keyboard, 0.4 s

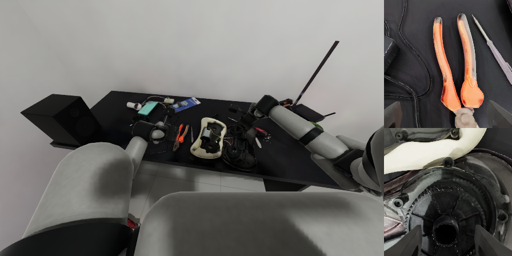R 249 507 489, -27 94 20, 62 1 79, 41. L -106 493 464, 26 71 66, 92 1 -38, 67. Base. Camera 591, 0 71 70, 100 0 0

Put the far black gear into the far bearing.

R> a1 f1 z2 L> a13 r16 s8 k2 e3
